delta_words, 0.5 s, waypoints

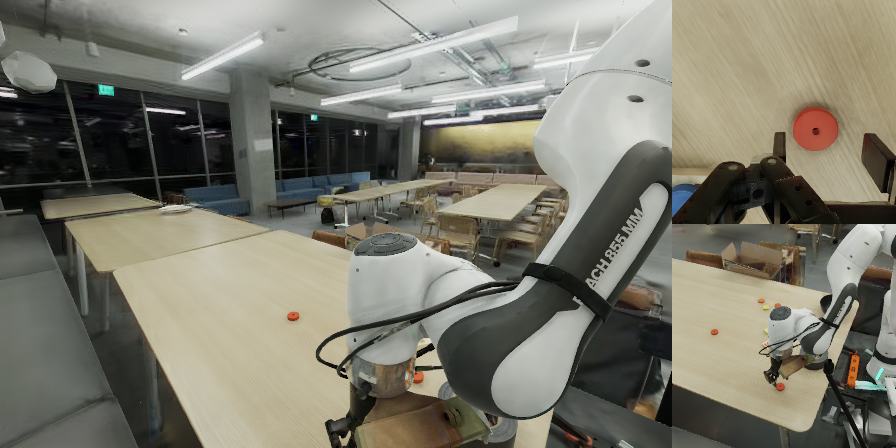R 52 439 293, 0 100 0, -96 0 -29, 52. Camera 488, 0 25 97, 100 1 0

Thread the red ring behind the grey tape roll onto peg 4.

R right 1 down 33 away 1 tipaway 0 close 1
